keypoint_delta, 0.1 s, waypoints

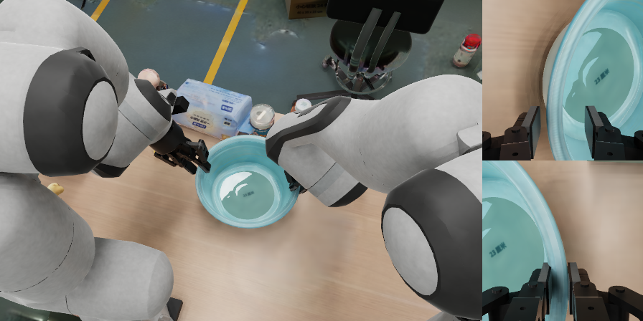R 132 875 452, -29 95 13, 93 32 -21, 12. L -101 864 498, 49 87 -10, 85 -50 -18, 34. Camera 968, 0 86 51, 100 0 0

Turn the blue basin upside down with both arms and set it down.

R500500500512504497490496502 L501509502502500500494504502
